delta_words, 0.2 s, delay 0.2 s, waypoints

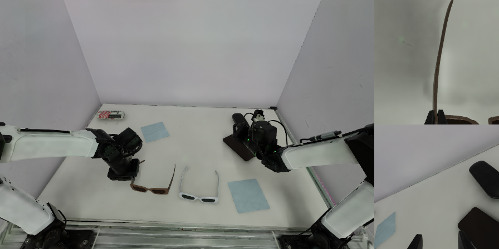R 227 511 566, -19 28 94, 86 52 2, 35. L -205 619 389, 13 98 16, 99 -13 0, 3. Camera 674, 1 66 75, 100 -2 0

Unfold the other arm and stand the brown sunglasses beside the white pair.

R right 0 cw 1 tipleft 1 open 1 L right 4 down 14 away 4 tipaway 1 cw 1 tipright 1 close 3
